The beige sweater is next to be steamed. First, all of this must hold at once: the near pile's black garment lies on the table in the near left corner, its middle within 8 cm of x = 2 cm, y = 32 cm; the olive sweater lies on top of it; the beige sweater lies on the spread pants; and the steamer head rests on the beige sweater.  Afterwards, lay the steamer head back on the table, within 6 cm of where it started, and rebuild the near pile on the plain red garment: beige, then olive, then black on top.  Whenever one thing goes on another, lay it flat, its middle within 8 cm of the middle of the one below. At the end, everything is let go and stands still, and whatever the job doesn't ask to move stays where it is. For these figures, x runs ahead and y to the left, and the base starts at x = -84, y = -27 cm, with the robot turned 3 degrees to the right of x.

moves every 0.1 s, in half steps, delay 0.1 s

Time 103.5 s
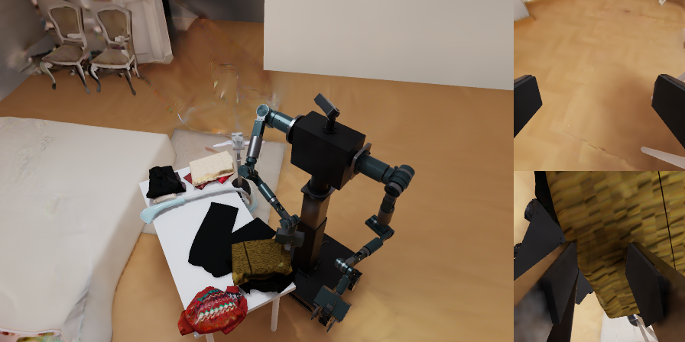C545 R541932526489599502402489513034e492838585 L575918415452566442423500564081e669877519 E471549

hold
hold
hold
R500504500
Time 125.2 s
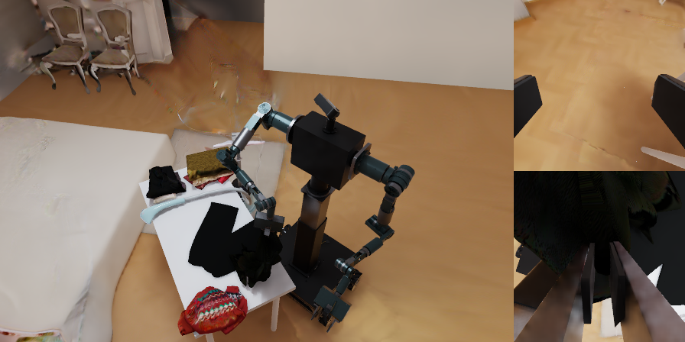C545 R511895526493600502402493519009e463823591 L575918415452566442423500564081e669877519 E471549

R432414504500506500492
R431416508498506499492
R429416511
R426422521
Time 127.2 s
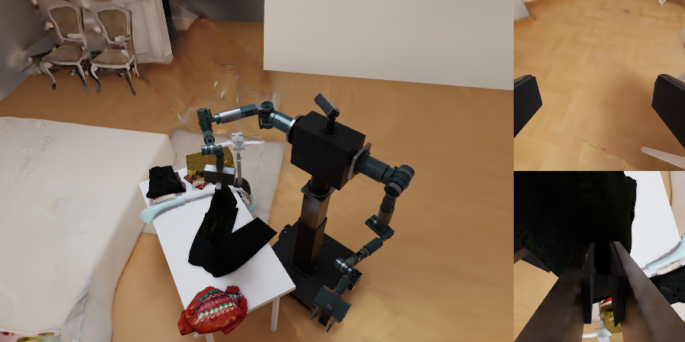C545 R452836551492600502401492511009e430792625 L574918415452566442423500564081e669877519 E471549

R468500511502496501492e493492519
R454498521504494501492e491488529
R440498528503494503492e489486539
R427496534503492503492e488482549
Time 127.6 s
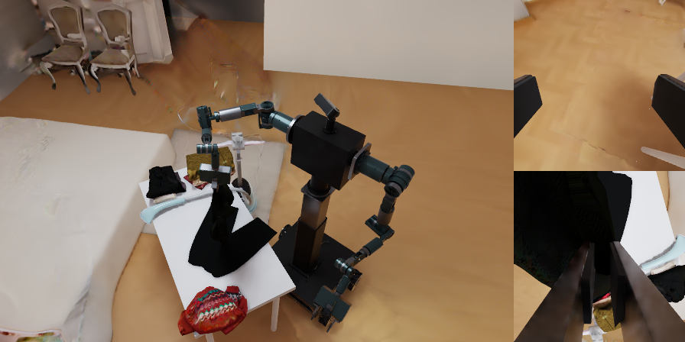C545 R444836554492600503401492507009e429790630 L574918415452566442423500564081e669877519 E471549

R417496543504492501492e487480555
R406494554504492501492e488480564
R400492565504490501492e493478570
R397492574504490501492e495478575
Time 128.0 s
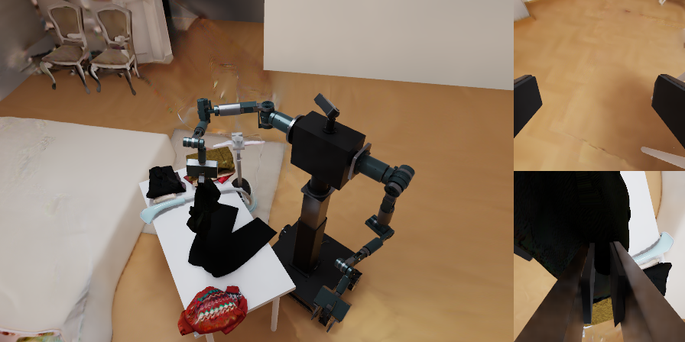C545 R425835564490599505401490498009e427786642 L575918415452566442423500564081e669877519 E471549

R392492585502490501492e499480581
R395492595502490501492e502482584
R398492604502490501492e506482584
R401492612501488498492e512484586
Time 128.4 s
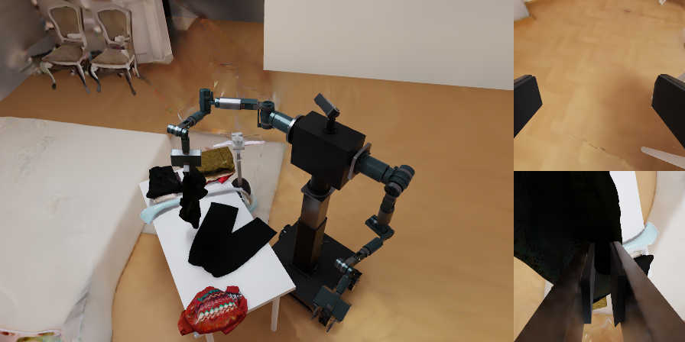C545 R403834582489599506401490489009e427781659 L575918415452566442423500564081e669877519 E471549

R407494621501490498492e516488586
R414498630501490498492e520494587
R426502630499490497492e524496584
R437504632498490499492e529500582
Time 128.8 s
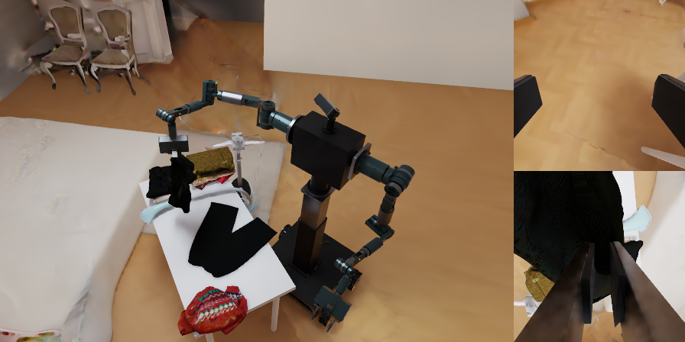C545 R384833608490599505403492479009e430779677 L575918415452566442423500564081e669877519 E471549

R445508631498490499492e531504576
R455512628497492497492e533506570
R466514622497492497492e531508563
R475516617497492497492e533510560
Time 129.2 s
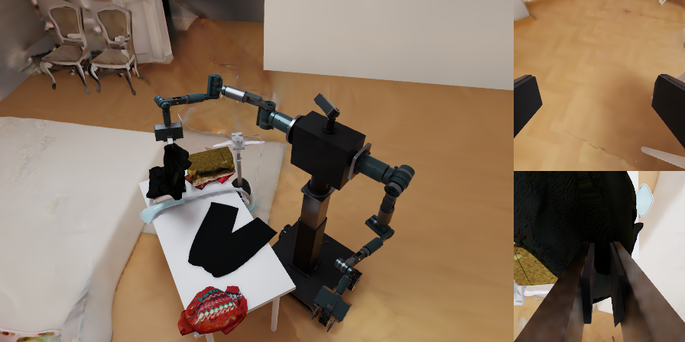C545 R372835636492600503405493471009e437779693 L575918415452566442423500564081e669877519 E471549

R482518602496492499492e531510553
R489518590496494499492e530512546
R494516577496496499492e525510535
R496514561498496499492e521508529
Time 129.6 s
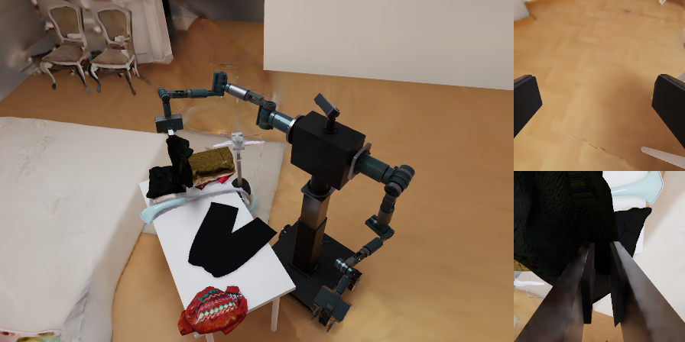C545 R369838657493600500406494465009e443781704 L575918415452566442423500564081e669877519 E471549

R498510544e514506518
R499506525498498499492e508504512
R501504509e504502506
hold
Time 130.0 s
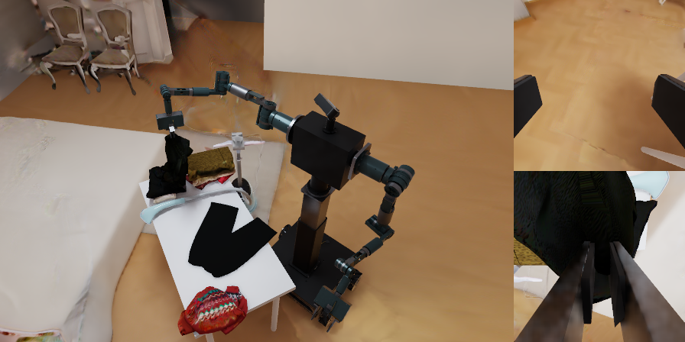C545 R368840665494600499407494464009e446783707 L575918415452566442423500564081e669877519 E471549

hold
hold
hold
R500508511e504502506
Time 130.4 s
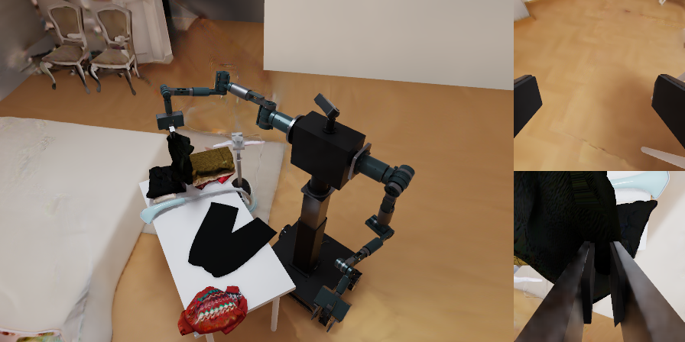C545 R368840665494600499407494464009e446783708 L575918415452566442423500564081e669877519 E471549

R504528540502504501492e519510524
R514556580503506503492e540520545
R528584616505508504492e563528565
R546608640506510502492e581534574
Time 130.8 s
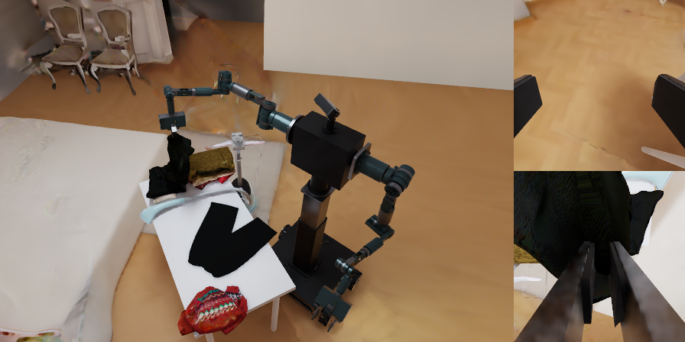C545 R370849676492600499406492466009e452786714 L576918415452566442423500563081e669877519 E471549

R570624652504510500492e599538577
R599636654504510500492e617540575
R624644645503510497492e630540568
R646644626500510496492e639540556
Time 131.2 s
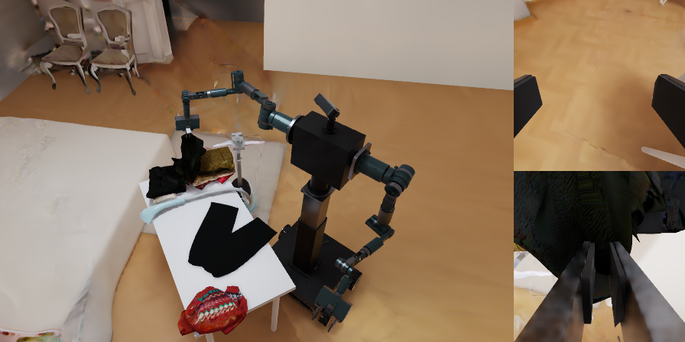C545 R386876707490599503405491472009e474793729 L576918415452566442423500563081e669877520 E471549

R660638601497510497492e642536542
R662624574495508496492e635532529
R652606546495506496492e619526514
R630586525495506496492e598520506
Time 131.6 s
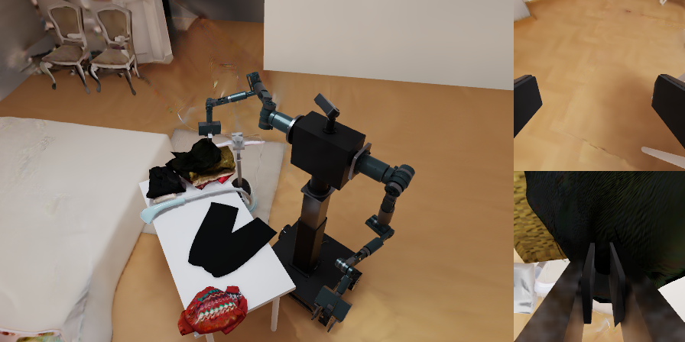C545 R417903726492600501403492478009e501800738 L575918415452566442423500563081e669877519 E471549

R599562511495504496492e573514500
R561536504e546508498
R523514500e520502499
R504502500
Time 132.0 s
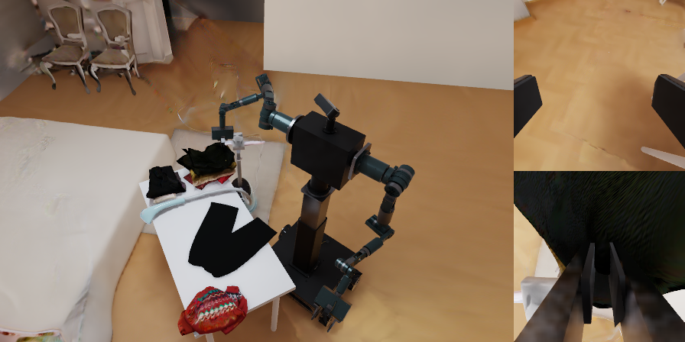C545 R435914729493600499402493481009e516803739 L575918415452566442423500563081e669877519 E471549

hold
hold
hold
R500500500500498500532
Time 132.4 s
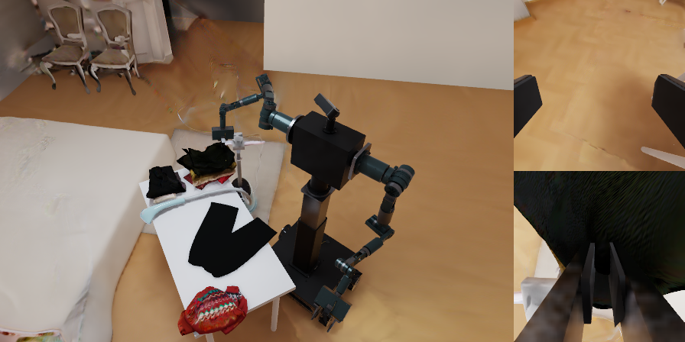C545 R435914729493600499402493481009e516803739 L575918415452566442423500563081e669877519 E471549

R500500500500498500532
R500500500500502500516
hold
hold
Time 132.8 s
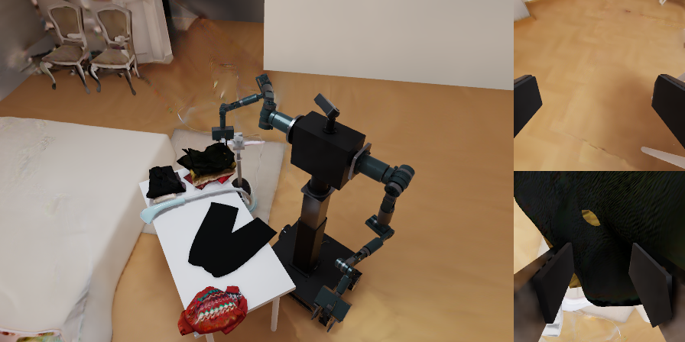C545 R435914729493600499402493480040e516803739 L575918415452566442423500563081e669877519 E471549

hold
R500458500
R500414500
R500402504
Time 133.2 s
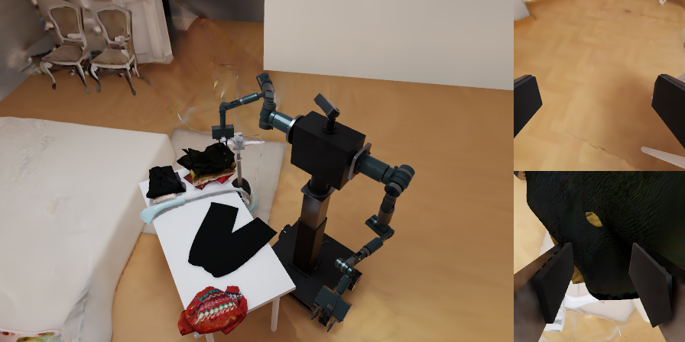C545 R436908728494600499402494480040e517800739 L575918415452566442423500563081e669877519 E471549

R500400506
R500402504
R500402504
R500444504
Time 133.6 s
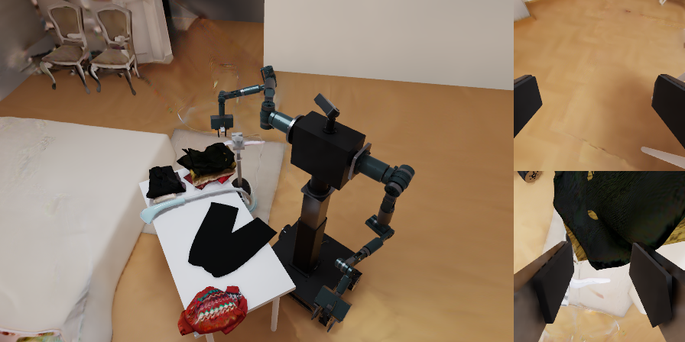C545 R436887728494600499402494480040e521790739 L575918415452566442423500563081e669877519 E471549

R499488504
hold
hold
L489506502500502500490
L478510502500506500490
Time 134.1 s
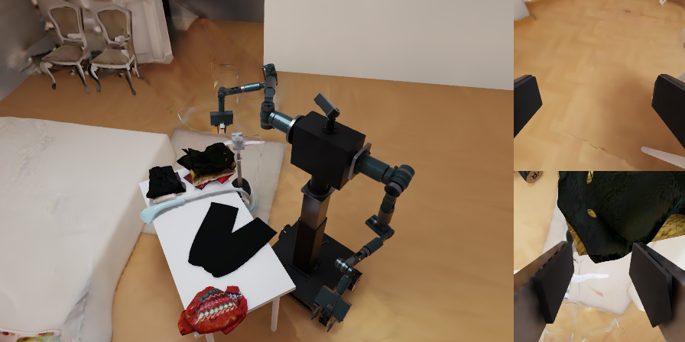C545 R435882729493600499402493480040e522787739 L575919415452566442423500564077e669877519 E471549

L475510503499506502500
L475510503499506502500
L475512503500506500500
L473510503500506500500
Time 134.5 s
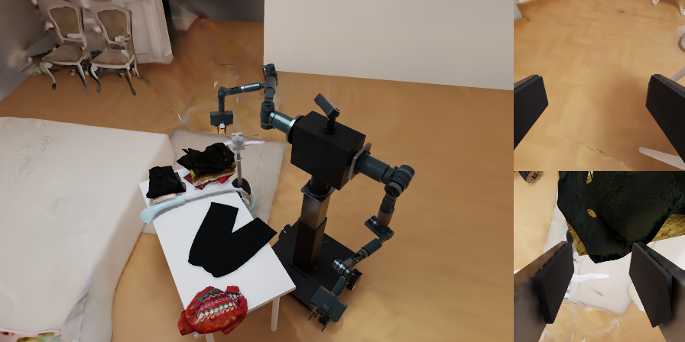C545 R435882729493600499402493480040e522787739 L569921416449565444426499567072e668877517 E471549

L473510503500506500500
L475510503500506500500
L475510503499506502489
L476510501497506501489
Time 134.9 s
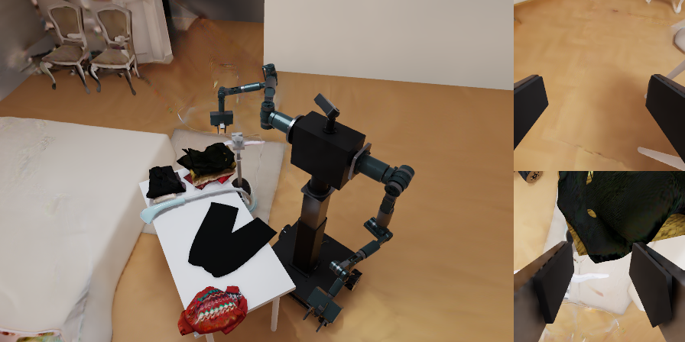C545 R435882729493600499402493480040e522787739 L564923417446565446429499570068e666876514 E471549

L475512503500506500500
L475510503500506500500
L475510503500506500500
L475512503499506502500
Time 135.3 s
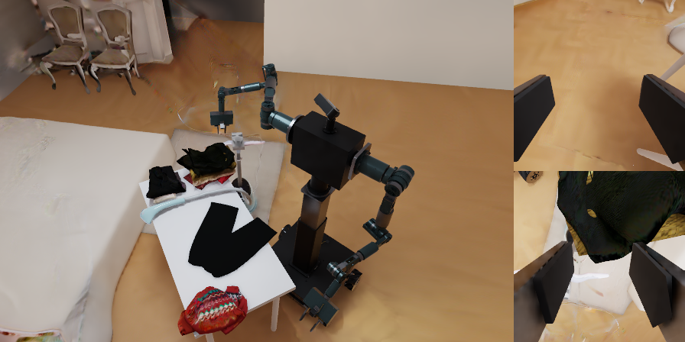C545 R435882729493600499402493480040e522787739 L558925417444565449432499573061e664876512 E471549

L475510503497506501500
L477510504500506500500
L476510501500506500490
L474510501500506500490
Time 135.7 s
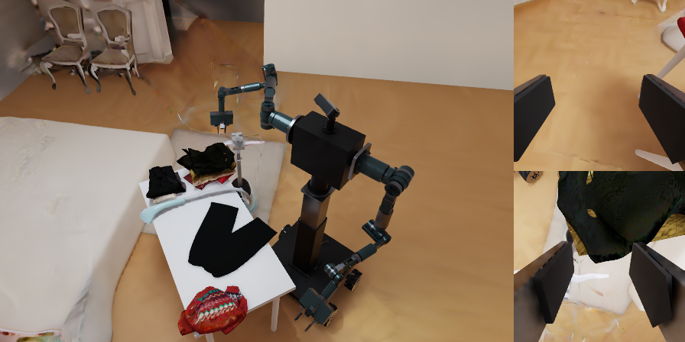C545 R435882729493600499402493480040e522787739 L553928418441564451436499576058e662876509 E471549

L473510503499506502500
L475508503499506502500
L475512503500506500500
L473510503498506499500
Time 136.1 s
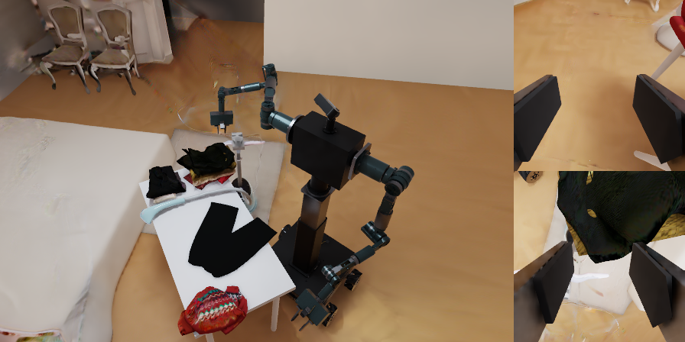C545 R435882729493600499402493480040e522787739 L548930419438563454439499579052e659875506 E471549

L475510503500506500500
L478510502499506502500
L478510502499506502489
L475510503500506500489
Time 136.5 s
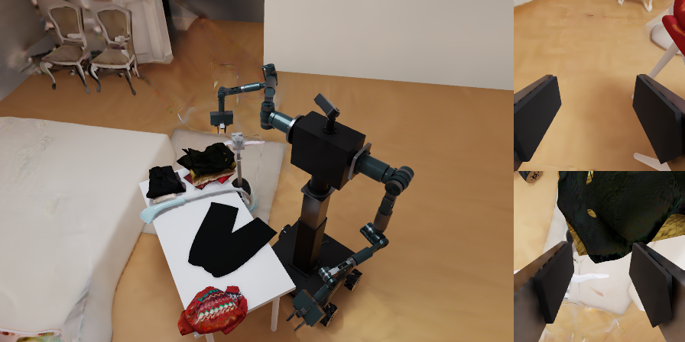C545 R435882729493600499402493480040e522787739 L542932420435563456443498582049e657874503 E471549

L473510503498506499500
L473510503500506500500
L475510503500506500500
L476508501499506502500
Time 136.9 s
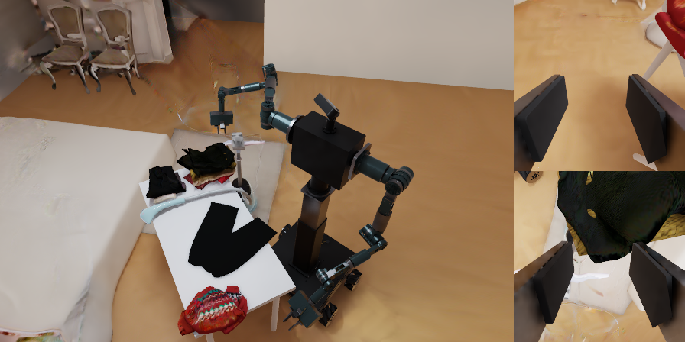C545 R435882729493600499402493480040e522787739 L537935420434563459447499585042e654873500 E471549

L475510503499506502500
L475510503498506499500
L476510501500506500490
L476510501499506502490
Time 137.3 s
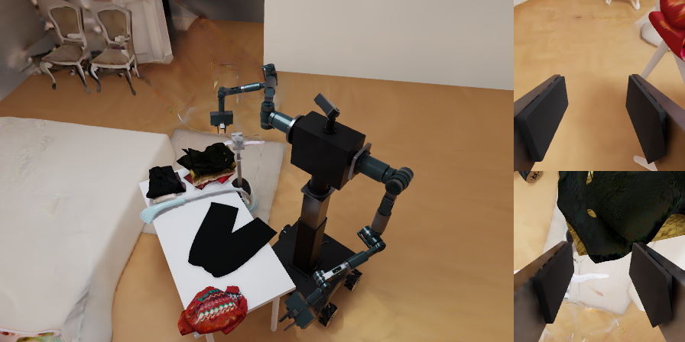C545 R435882729493600499402493480040e522787739 L531937421431562462451499587039e651872496 E471549

L475510503500506500500
L474510505500506500500
L474510501497506501500
L476512501500506500500
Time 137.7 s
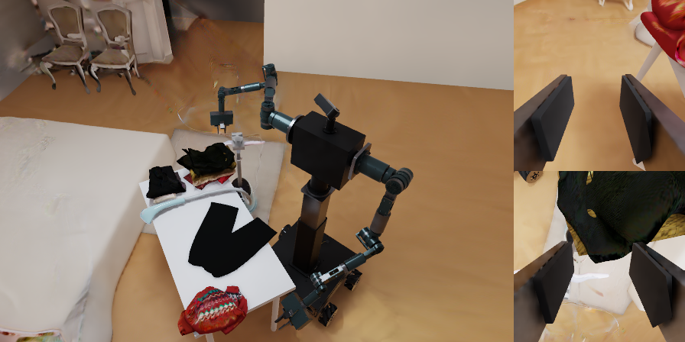C545 R435882729493600499402493480040e522787739 L526939422429561465455499589033e647870492 E471549

L475510503500506500500
L476508501497506501500
L475508503500506500490
L473510503500506500490
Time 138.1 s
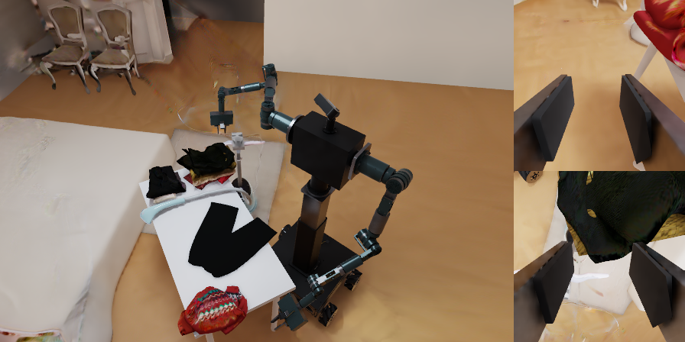C545 R435882729493600499402493480040e522787739 L521942423427561468459499591030e642867488 E471549

L474508501497506501500
L475510503500506500500
L475512503500506500500
L473508503497506501500
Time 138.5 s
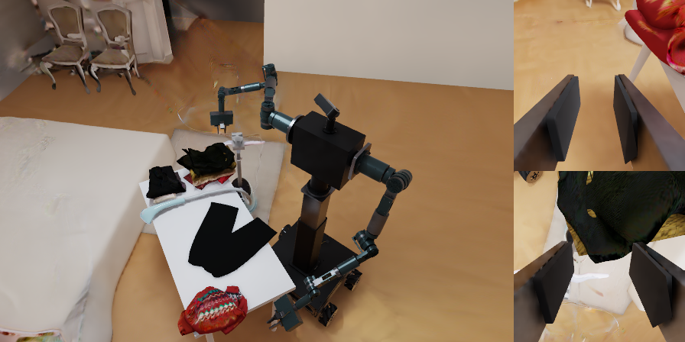C545 R435882729493600499402493480040e522787739 L515944423426560471463499593024e636863483 E471549

L473510503500506500500
L475510503500506500500
L477506500497506501489
L476510501498508499489
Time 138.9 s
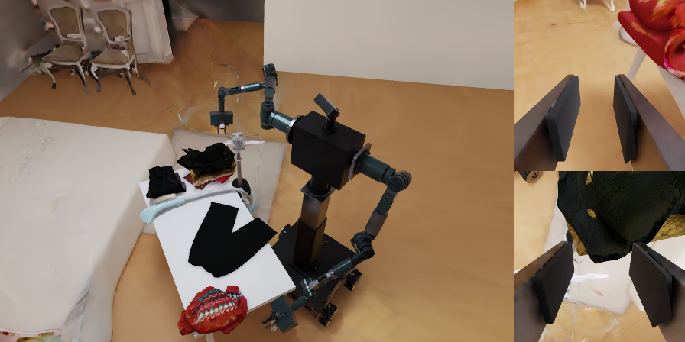C545 R435882729493600499402493480040e522787739 L510946424424560474467499594020e628856478 E471549

L473508503498508499500
L475506499496508499500
L472508506498508499500
R499504502 L473514503499506502500
